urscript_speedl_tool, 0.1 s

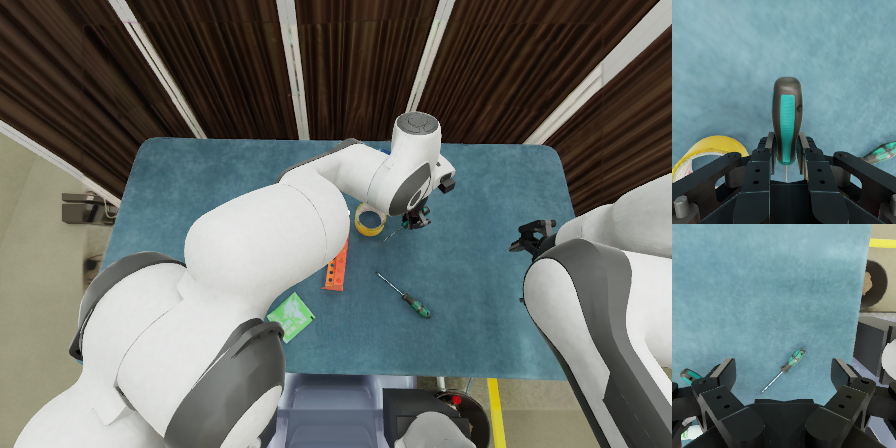R 330 538 102, 0 100 0, 1 0 -100, 85. L 188 732 278, 16 97 -16, 45 -22 -87, 18. Camera 848, 0 94 34, 100 0 0

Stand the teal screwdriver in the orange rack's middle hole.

speedl(in_tool([0.000, 0.000, 0.000, 0.00, 0.00, 0.00]), a=5) # right
rq_move(0) # right
speedl(in_tool([-0.046, 0.020, -0.111, -0.24, 0.57, 0.37]), a=5) # left
rq_move(255) # left
